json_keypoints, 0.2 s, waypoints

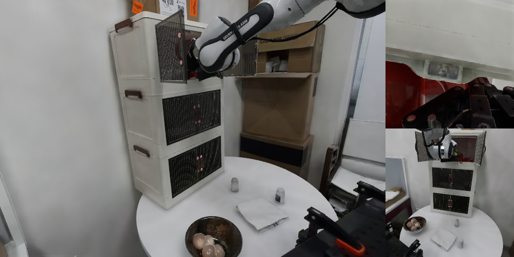R 867 125 572, 75 30 -60, -46 88 -13, 0. Camera 22 472 612, 86 -43 -29, -46 -88 -5
{"arm": {"points": [777.4, 89.0, 643.3, 871.4, 115.9, 573.0, 862.3, 133.5, 570.4]}}

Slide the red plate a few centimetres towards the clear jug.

{"arm": {"points": [779.2, 87.0, 640.9, 873.6, 113.6, 571.0, 864.2, 131.6, 568.2]}}
